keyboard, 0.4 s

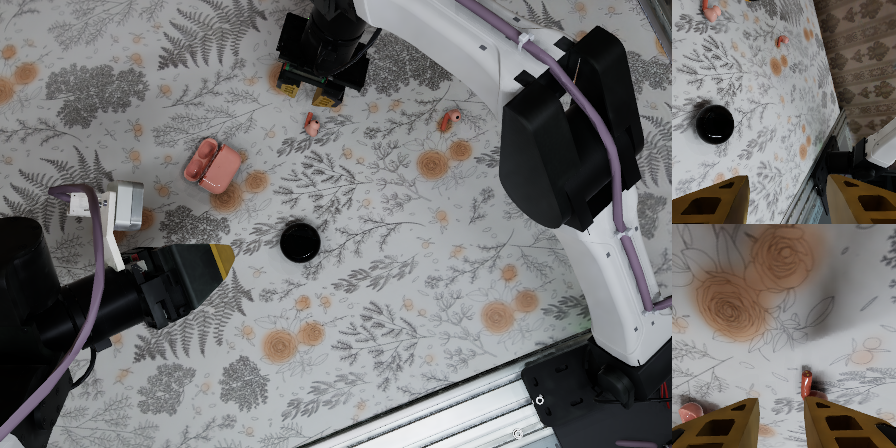R -30 719 308, -27 95 -16, 94 22 -25, 22. L -113 605 91, 77 44 46, 53 -84 -10, 38. Camera 762, 1 98 20, 100 -1 0

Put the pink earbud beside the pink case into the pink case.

R> d1 x1 L> x1
